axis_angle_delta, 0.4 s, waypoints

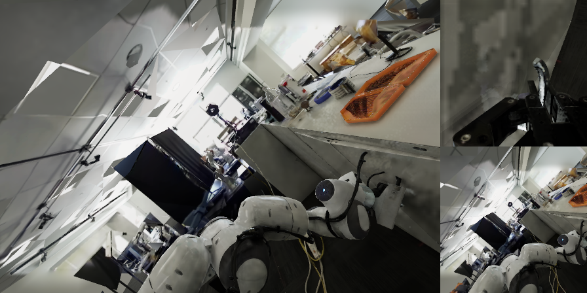R 788 -157 -339, 50 -5 -86, -73 52 -45, 14. Camera 230 -533 344, 54 84 -8, 52 -40 -76

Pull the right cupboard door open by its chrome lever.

position: -6.7 3.6 -0.1; rotation: 0.05 0.06 1.00 11.3; gripper: 0.0
